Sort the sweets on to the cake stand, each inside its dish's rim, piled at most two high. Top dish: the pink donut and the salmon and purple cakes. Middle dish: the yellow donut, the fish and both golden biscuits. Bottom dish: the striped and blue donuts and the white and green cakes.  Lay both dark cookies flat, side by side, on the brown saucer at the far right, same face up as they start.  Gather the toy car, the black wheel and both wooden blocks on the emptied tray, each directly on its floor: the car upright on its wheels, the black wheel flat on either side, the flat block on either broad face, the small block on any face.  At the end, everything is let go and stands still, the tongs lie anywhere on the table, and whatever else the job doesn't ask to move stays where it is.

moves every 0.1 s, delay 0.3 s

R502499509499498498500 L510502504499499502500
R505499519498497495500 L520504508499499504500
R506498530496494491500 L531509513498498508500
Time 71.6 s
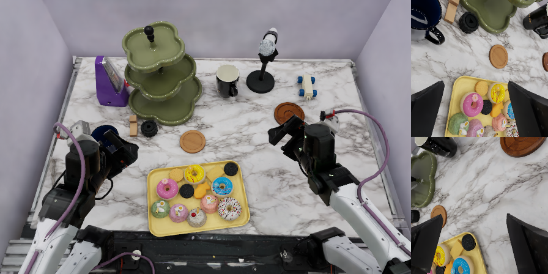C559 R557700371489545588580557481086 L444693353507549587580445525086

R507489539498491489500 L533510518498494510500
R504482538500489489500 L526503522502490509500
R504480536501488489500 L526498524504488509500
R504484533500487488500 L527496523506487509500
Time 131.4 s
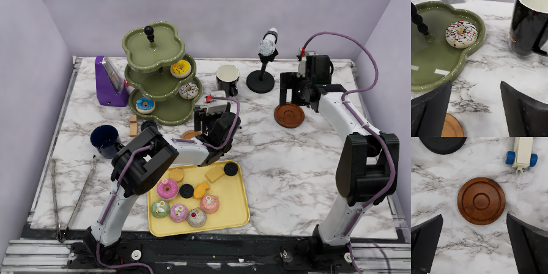C559 R574708412496570571600500506086 L502721408480520596598504520065

L520491459490530498491
L519492458490531499494
L518493457491531500495
L517494456491531502500
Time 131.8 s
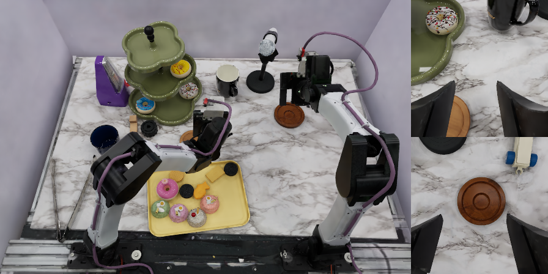C559 R574708412496570571600500506086 L505720398504531595600503495055

L515496455492531503500
L513496454492531504500
L511498451492532505500
L510499450492532505500
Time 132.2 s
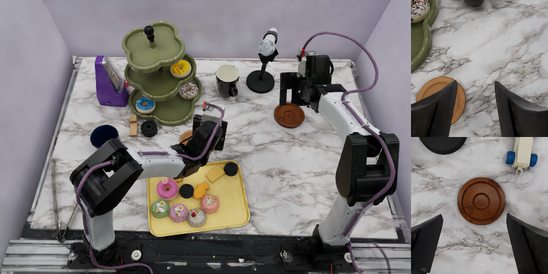C559 R574708412496570571600500506086 L507720388527541587596500471050

L509500451494530505500
L508501455495526505500
L506502459497523504500
L506500466498519503500
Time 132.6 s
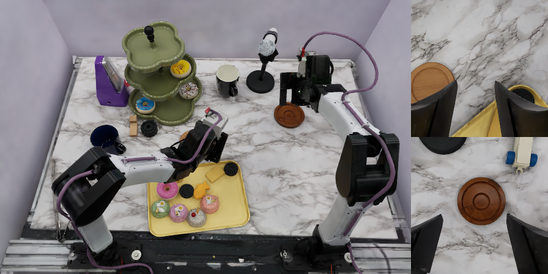C559 R574708412496570571600500506086 L509721376545551573585500447050

L504499471499516502500
L505497476500513501500
L505497478501511501500
L504497480501510501500
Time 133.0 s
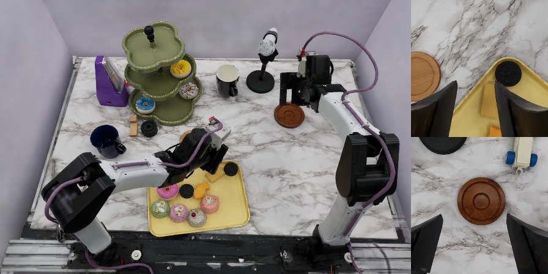C559 R574708412496570571600500506086 L509723367554557561575500434050

L503496481502510500500
L503496482502509500500
L503495483502509499500
L504494486502508499500
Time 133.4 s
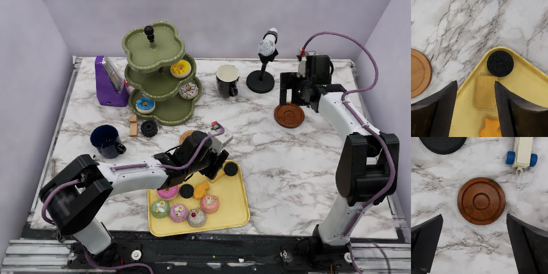C559 R574708412496570571600500506086 L510724363557560556570500429050

L503493488503507499500
L503493490503505499500
L503492491503505498500
L503492492503505498500
